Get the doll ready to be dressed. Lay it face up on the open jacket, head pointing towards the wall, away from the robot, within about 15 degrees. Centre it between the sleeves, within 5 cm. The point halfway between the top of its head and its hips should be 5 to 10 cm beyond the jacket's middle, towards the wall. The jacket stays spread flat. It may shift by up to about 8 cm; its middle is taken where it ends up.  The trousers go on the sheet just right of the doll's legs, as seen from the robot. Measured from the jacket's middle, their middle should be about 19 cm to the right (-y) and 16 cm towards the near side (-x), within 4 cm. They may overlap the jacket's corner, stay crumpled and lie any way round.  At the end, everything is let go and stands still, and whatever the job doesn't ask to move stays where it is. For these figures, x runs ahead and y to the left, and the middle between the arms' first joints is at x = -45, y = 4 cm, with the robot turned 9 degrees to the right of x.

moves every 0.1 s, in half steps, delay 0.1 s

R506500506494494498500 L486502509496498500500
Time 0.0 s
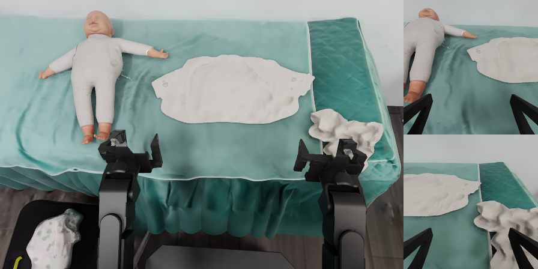C566 R566651313507537593600499493099e570662196 L448653320503539592600499498099e434662204

R511500511490488497500 L475510515490498499500
R529490525486480491500 L455506528488496499500
R544492534479474487500 L442510535484494503500
R552494535479474485500 L438516537480494501491
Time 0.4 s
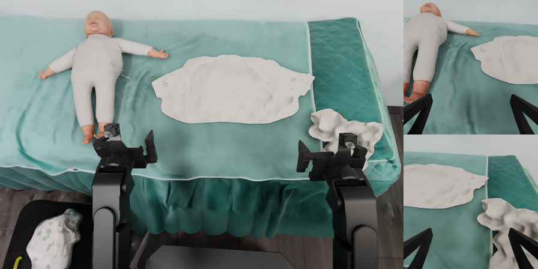C566 R566652314495546588600498506099e578659200 L443653323501544590600498500099e432662208

R552498533479476487500 L434518541480494499491
R533502524488486491500 L451514529488494503495
R533504524486486491500 L451516529486494503500
R529510523478478491500 L447524531478496499500
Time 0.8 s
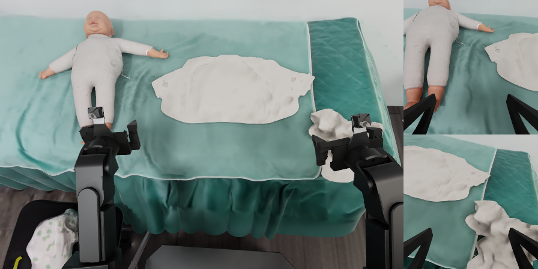C566 R573652319484559579597493525099e595652210 L433654329498555584600498503090e426659218

R535500526486486491500 L449514531486496499500
R539500528486486493500 L444506533488494503492
R527514523480476493500 L447522529480494499492
R531510524486486491500 L453520524484494499500
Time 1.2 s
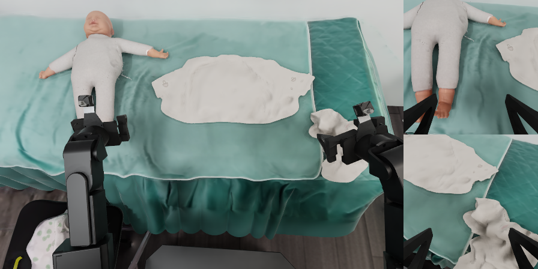C566 R577653323475569568591493541099e603645217 L424656335496564577600498506081e421656225

R543506526484488491500 L445508531486494501500
R529516523478478493500 L444520531480494499500
R533512524486486493500 L451516527486496499500
R541510524486488493500 L449510527486494499492
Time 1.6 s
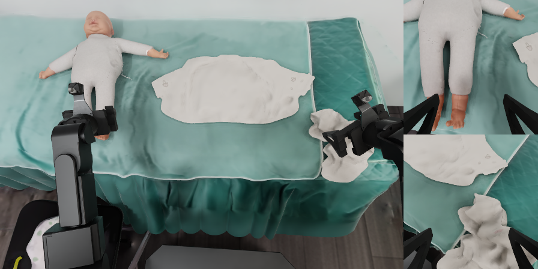C566 R582654326472577558586493551099e609638225 L416656340494569572600499510081e417653232

R529520517480480491500 L451520525482494499492
R531514522482486493500 L453518526484496499495
R533508524486488495500 L457510522488496501500
R529516517484486493500e524448541 L465518516486496499500
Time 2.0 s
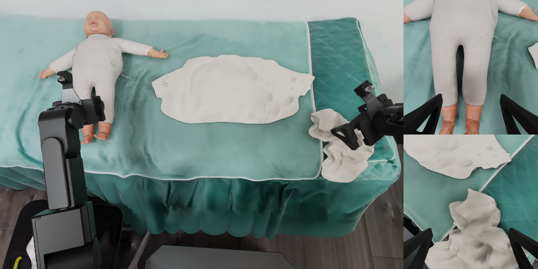C566 R586656330469583546578495562099e613631233 L408657345492575566599499513073e413649239

R527516517484490495500e522446541 L471520514488496499500
R531510512488490493500 L473512513490498501500
R522508509492494496500 L478514509492498500495
R514508509492496498500 L480512507492498500495
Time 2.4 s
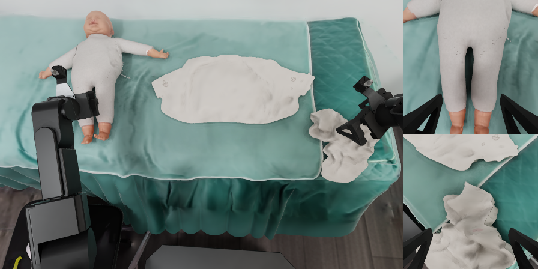C566 R590658332469588536572497569099e616623240 L403658348491578562599499515072e411646244

R510504507494496498500 L484514505492500500500
R510502509494496498500e509470520 L482512507492500500500
R506502508496494498500e509468520 L482512507492498500500
R514504505496496496500 L488510505494500498500
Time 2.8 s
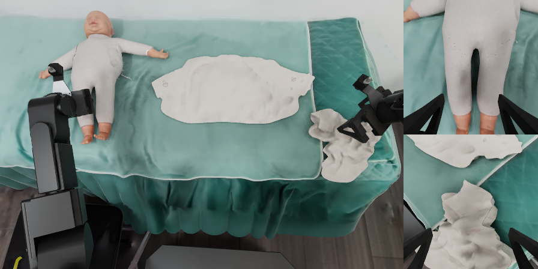C566 R590659333468590531569500572099e617620243 L400658350490580559599500516068e410644246

R514500503 L494510502e486490503
R508500502 L496512498
R506498502 L494510496
R506498502 L498512496
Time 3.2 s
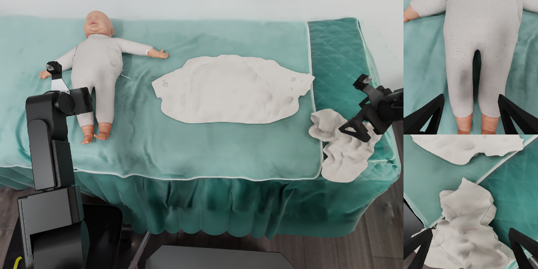C566 R592660333469590529569500572099e617617244 L399658350491581558599499516068e408642247

R506498502 L498510498
R504496502 L498510498
R502496502 L498506498
hold
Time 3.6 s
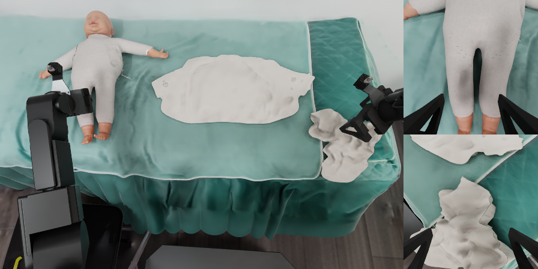C566 R592659334469590529569500572099e618617245 L399659350491581557599500516068e408642247

hold
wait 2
R500520500 L480512503500496500500
R498540502500498500500 L458520506500494500500
R498564498 L459542516496494500500
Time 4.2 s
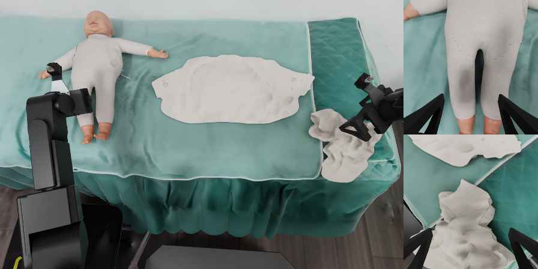C566 R593661334469590531569499573099e617617245 L396662351490581557599500517068e408641247

R492572498 L469554530
R484558497494496500500 L489544525
R476552495494496500500 L497544516
R480550501 L501542518
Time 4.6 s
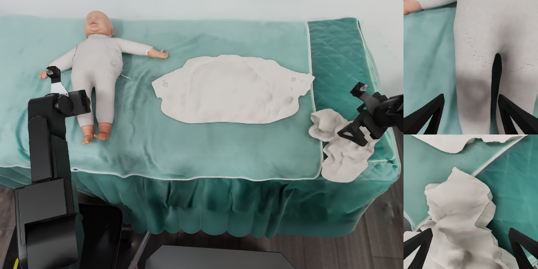C566 R595669334470590530568499573099e616618246 L392669355490581557598499519068e406639250

R480548501 L503540522
R480552497 L503538522
R480546493494498500460 L507526512498500500460
R481540489492498500460 L510514503498500500460
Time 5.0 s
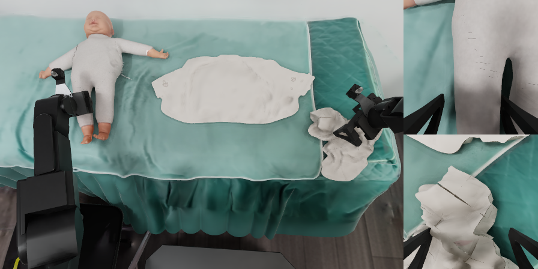C566 R593673337468589533568498573086e615618247 L390675359489581558598500519055e407637253

R487536487492498498460 L510508499498500500460
R493536484492500496460 L510508499498500500460
R495534484492500496460 L510508501498500500460
R493534482492500496460 L510508501500500500460
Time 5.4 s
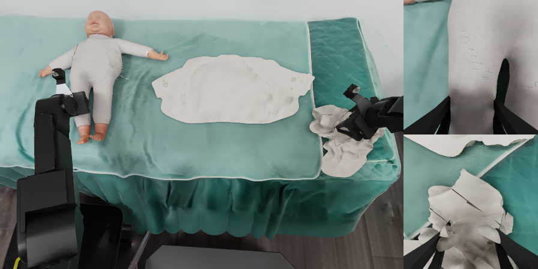C566 R593673337468589532568498573060e614618248 L390675359489581558598500519045e407637253

R493532482492500496460 L510508499
R493520482492500498490 L510492499506500500490
R493506482494498498490 L508470506514500501490
R493494484 L506442508524502505490
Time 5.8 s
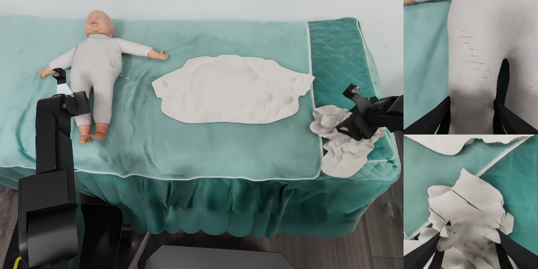C566 R593673337469590530569499573060e614619248 L391675359488580559598500520045e407638252

R491482488 L503414514534502506490
R488482493 L501414518532502504490
R490474499 L499398522536502506490
R496466500 L497382524542500506490
